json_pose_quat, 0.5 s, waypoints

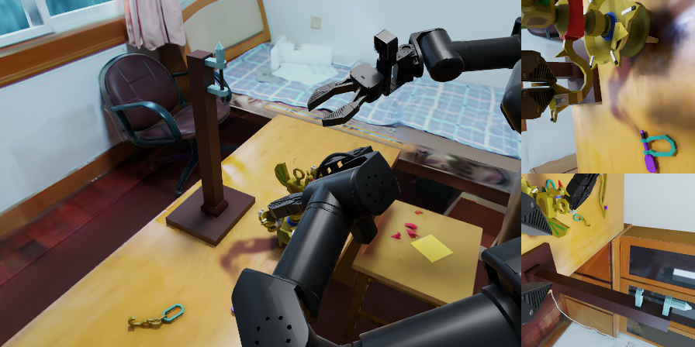R 484 -172 311, 49 79 -37, 87 -45 19, 58. L 460 57 187, 77 -5 -64, 10 99 5, 7. Camera 149 592 760, 43 -66 -61, -84 -55 0
{"right": {"position": [0.484, -0.172, 0.311], "rotation": [0.223, -0.678, -0.475, -0.515], "gripper": 0.058}, "left": {"position": [0.460, 0.057, 0.187], "rotation": [0.425, 0.057, 0.903, 0.000], "gripper": 0.007}}

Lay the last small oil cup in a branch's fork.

{"left": {"rotation": [0.425, 0.058, 0.903, 0.000], "gripper": 0.020}}
